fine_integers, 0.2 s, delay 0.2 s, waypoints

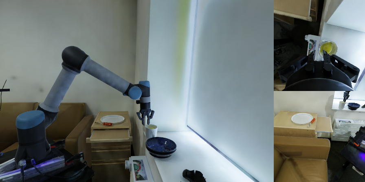R 584 -336 175, 4 -4 -100, 80 -59 6, 28. Camera -216 -844 527, 80 59 -13, 60 -80 1
58401,-33566,17452,27561,13957,333,2808

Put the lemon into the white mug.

58329,-33636,14592,27635,13992,266,2827
